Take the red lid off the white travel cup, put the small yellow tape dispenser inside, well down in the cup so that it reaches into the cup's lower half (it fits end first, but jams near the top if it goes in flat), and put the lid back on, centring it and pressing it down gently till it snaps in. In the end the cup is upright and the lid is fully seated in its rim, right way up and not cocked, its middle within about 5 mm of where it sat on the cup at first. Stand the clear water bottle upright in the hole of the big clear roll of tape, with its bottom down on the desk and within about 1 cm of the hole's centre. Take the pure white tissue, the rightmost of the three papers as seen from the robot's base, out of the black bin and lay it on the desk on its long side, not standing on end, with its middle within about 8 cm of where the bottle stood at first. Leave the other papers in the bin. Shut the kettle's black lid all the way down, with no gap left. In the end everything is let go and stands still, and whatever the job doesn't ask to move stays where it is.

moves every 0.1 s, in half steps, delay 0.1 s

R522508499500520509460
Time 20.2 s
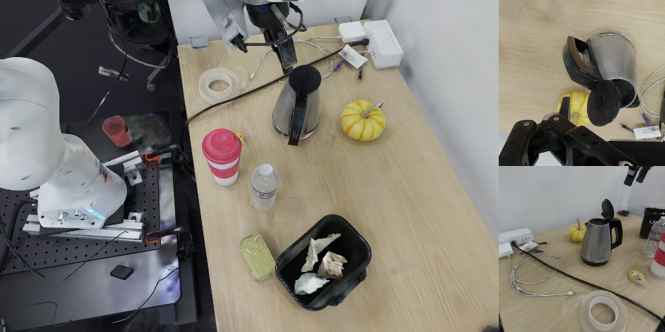C562 R518624379524597507464503593088e396529332

R543518500501540520460
R566524501501558527460
R582528502499564532460
R593528505498568535460
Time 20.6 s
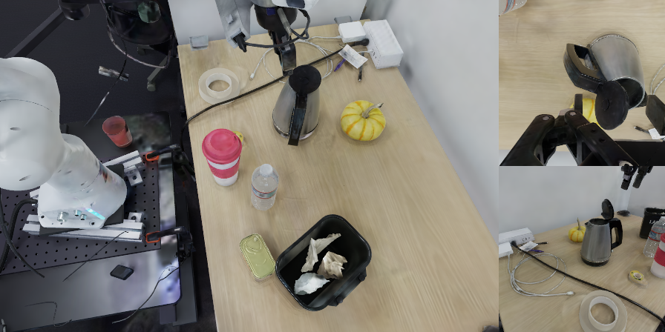C562 R522626378518598505481499598061e403529334

R596530506497568538460
R575520505496550527460
R552510504496530518463
R529500503496516509473
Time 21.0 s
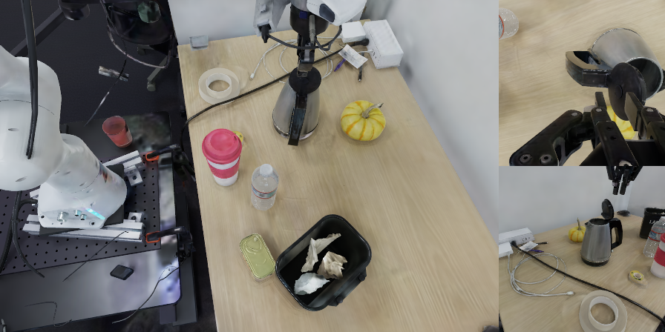C562 R532631379504600503511497599022e421532338

R512490498496508505483
R505484497496506502493
R502484495496504502500
R502490495
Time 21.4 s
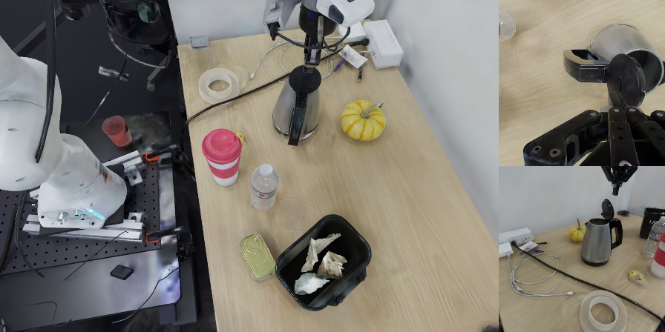C562 R535632380501600502515498599000e425533339

R502496495
hold
hold
hold
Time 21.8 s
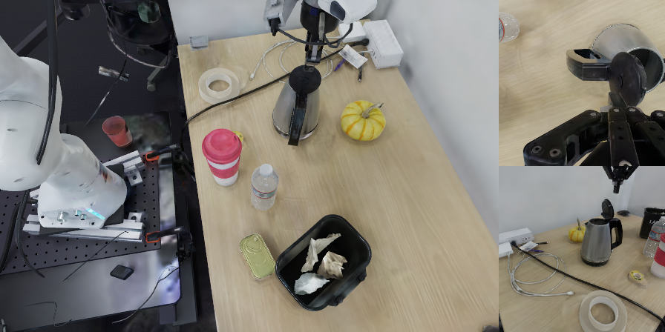C562 R535630379501600501516499599000e425533338

hold
hold
hold
R502526512
R503554523
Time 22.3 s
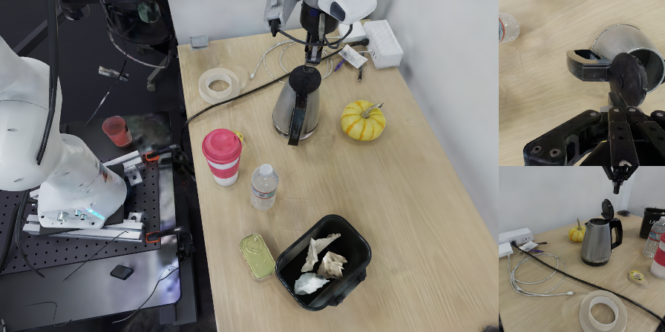C562 R535631379501600501516499599000e426533339

R507562548
R514562569
R517556584
R524548592
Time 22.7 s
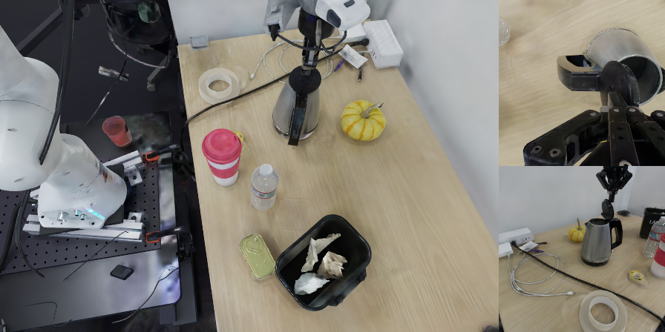C562 R534639385499600500516500599000e430535340

R525552589
R524560584
R522562563
R521560543
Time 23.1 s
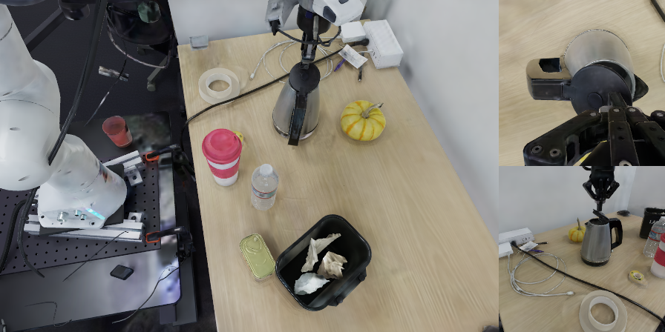C562 R536646396499600500516500599000e437538344

R518550525
R515538515
R512530510
R509526509
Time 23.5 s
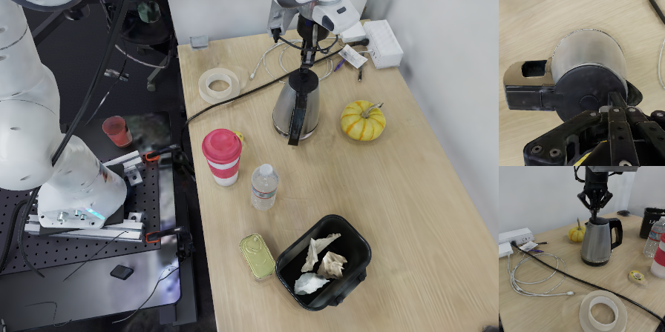C562 R537653399498600500516500599000e441541346

R508518507
R506518506
R506518506
R506518506
